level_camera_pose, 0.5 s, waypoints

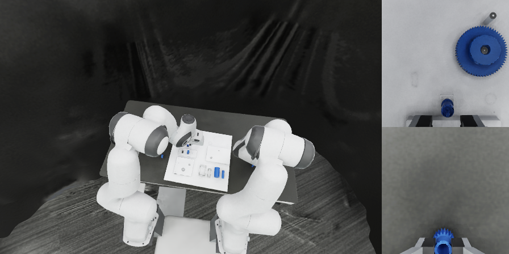R 412 1189 507, 0 100 0, 98 0 -18, 14. L 3 1157 594, -1 100 0, 98 1 -18, 24. Camera 1215, 2 85 53, 100 -2 0
R603797377500600500598500482014 L501789399499600500598501482024

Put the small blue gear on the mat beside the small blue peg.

R603797377500600500598500482001 L501795399500600500598500482024
